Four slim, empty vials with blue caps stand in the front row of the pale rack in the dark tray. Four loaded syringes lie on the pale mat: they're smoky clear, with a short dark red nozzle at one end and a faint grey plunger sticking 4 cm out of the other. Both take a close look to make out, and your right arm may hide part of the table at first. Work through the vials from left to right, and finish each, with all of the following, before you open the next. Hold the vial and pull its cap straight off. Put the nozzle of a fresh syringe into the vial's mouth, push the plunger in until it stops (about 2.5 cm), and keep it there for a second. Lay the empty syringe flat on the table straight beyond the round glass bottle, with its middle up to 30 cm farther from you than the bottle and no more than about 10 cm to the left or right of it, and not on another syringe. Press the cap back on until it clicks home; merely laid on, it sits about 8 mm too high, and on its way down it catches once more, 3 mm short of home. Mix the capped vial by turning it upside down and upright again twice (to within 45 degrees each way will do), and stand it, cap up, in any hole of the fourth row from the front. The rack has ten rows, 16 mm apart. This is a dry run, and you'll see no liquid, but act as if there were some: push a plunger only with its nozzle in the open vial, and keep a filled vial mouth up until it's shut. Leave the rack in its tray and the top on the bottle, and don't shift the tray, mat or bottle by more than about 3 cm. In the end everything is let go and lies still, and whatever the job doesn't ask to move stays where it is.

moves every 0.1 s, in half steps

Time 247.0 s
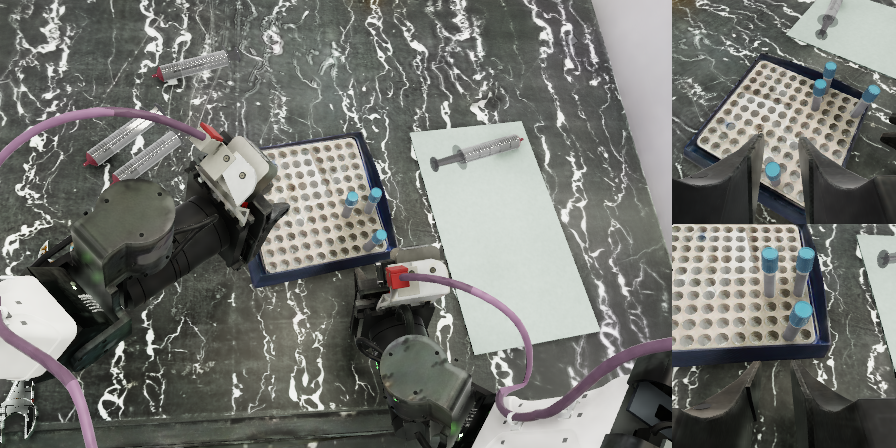C565 R534662308486523596599494516024 L506644322572520566568500426029

R516490509511520517500 L605488442497580518500
R516492505507514510500 L621504449497592518509
R516500501504510504500 L621532453495598518509
R514498499502508502500 L590570463489584517506
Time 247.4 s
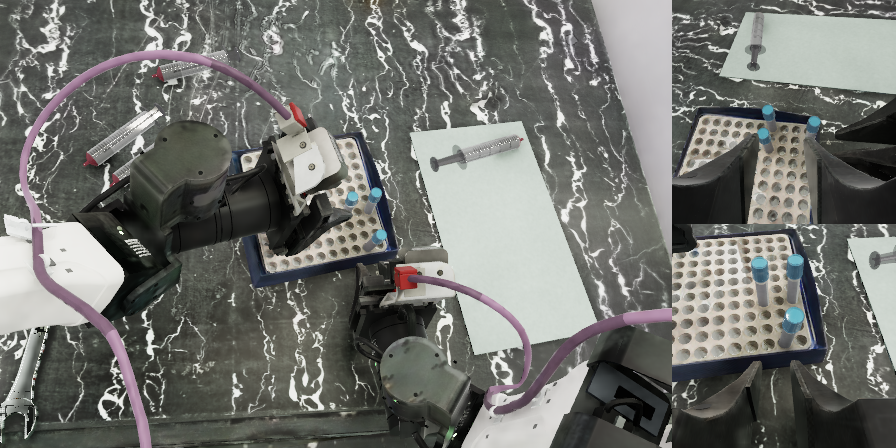C565 R534661309488519597599498512024 L525640320591522535534506406037

R514498499502508502500 L557588475487568517500
R514498499502508502500 L523572483487546511500
R514498499502508502500 L509550486490532507500
R514498499502508502500 L503524482494520504500
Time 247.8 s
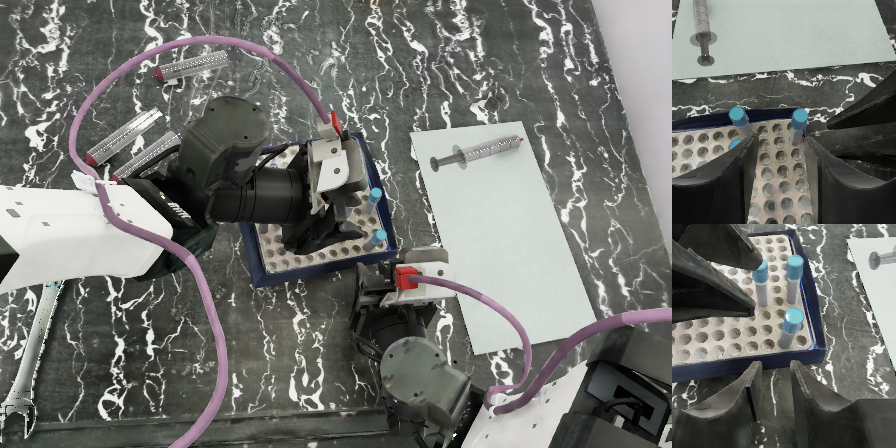C565 R534661309489519598599498512024 L529651320595528514514502401037

R514498499502508502500 L503508482496514504500
R512500499502506502500 L501504484496508502500
R508500496 L501504486496506504500
R506502496 L501506488494504504500
